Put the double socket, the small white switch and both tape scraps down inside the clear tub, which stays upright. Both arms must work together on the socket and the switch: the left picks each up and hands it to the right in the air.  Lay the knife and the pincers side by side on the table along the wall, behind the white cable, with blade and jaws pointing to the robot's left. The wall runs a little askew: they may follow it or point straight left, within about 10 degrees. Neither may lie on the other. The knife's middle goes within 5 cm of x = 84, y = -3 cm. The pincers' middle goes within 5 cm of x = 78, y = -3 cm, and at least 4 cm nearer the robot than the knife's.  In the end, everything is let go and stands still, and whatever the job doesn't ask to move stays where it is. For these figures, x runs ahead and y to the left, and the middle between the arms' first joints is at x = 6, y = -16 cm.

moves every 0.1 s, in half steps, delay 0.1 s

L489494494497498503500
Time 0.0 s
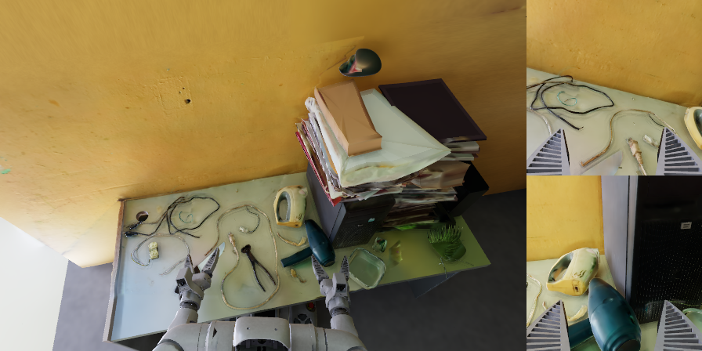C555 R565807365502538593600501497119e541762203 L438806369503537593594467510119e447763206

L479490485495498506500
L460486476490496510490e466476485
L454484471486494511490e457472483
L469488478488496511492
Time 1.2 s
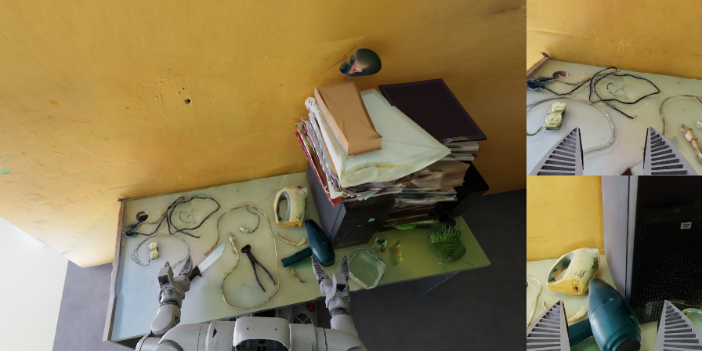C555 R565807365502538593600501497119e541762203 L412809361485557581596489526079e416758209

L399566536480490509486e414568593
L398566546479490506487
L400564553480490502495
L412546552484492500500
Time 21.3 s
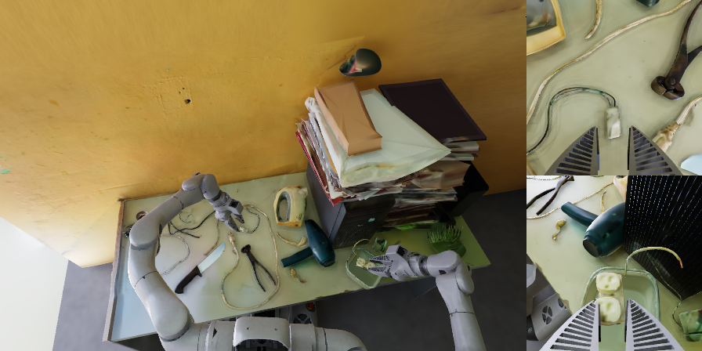C555 R607815357453584529553501585033e624747252 L472837411536593488461504408039e408722351

L500512497e511488506
L503502505
L505504504
L504510498
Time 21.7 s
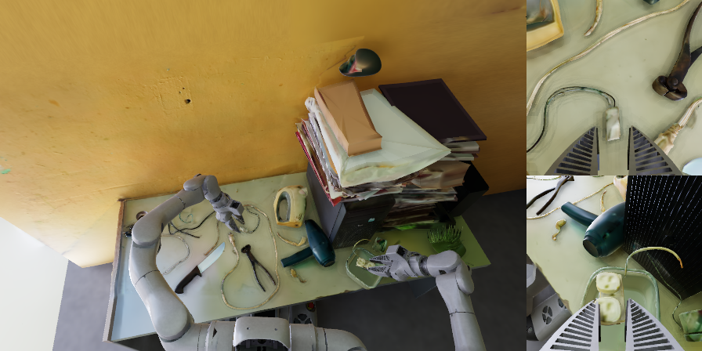C555 R607815357453584529553501585033e624747252 L472839411535593488462503408039e410721352

L501510496
L500510497
L500508497e510488503
L500508497e512486504
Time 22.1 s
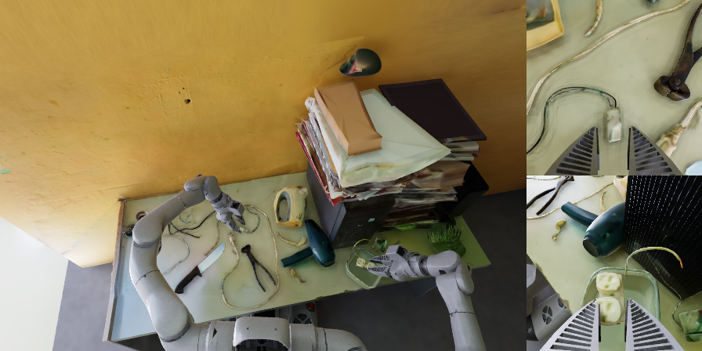C555 R607815357453584529553501585033e624747252 L473841410535593488462502408039e410722352

L502496507
L502498504
hold
L500504500
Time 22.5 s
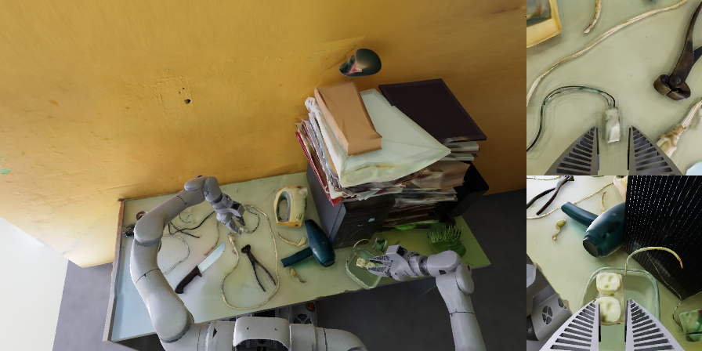C555 R607815357453584529553501585033e624747252 L473841411535593488462503408039e412720353

L500504500
L501506498e510490503
L500508497e510490503
L500500500
hold
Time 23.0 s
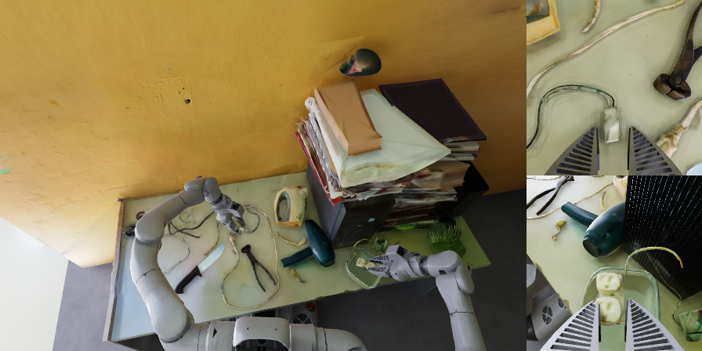C555 R607815357453584529553501585033e624747252 L473842410536593488462502407039e413720353

hold
hold
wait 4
R500514500 L499502502500500500483
R500530500 L499502502500500500483
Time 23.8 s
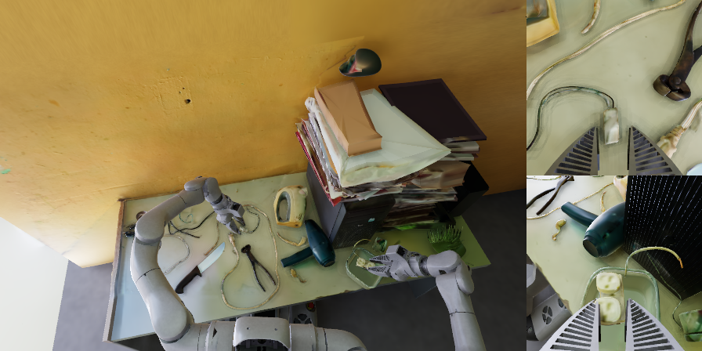C555 R607815358453583529553500585033e624747252 L473842410536593488462503408034e413719353

R500556497 L499502502500498500472
R500570500e501490498 L500502500500500500481
R500564500e503486503 L501502498500500500483
R499562492 L500502500500500500483
